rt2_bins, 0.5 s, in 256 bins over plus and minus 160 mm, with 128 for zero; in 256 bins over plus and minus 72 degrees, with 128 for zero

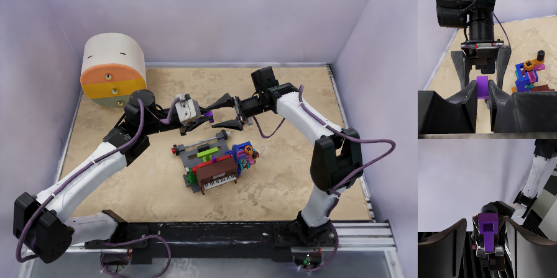R 302 -9 269, -16 93 -34, -91 -27 -30, 52. L 275 9 322, 31 -94 -11, -91 -26 -32, 14. Camera -162 13 966, 49 -1 -87, -1 -100 0

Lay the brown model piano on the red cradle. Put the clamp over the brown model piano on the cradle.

0 128 128 128 128 128 127 110 128 128 128 128 128 128 255
